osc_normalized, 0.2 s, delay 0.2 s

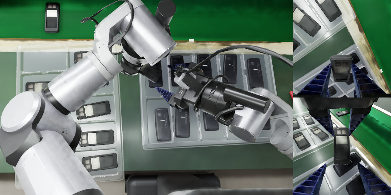R 349 98 100, 46 72 -52, 86 -50 8, 74. L 397 181 111, 14 7 -99, 87 -49 9, 47. Camera 144 196 862, 18 -6 -98, -1 -100 6

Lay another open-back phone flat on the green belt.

[0.022, 0.037, -0.024, 0.000, 0.000, 0.000, -0.43, 0.003, 0.002, 0.001, 0.000, 0.000, 0.000, 0.31]
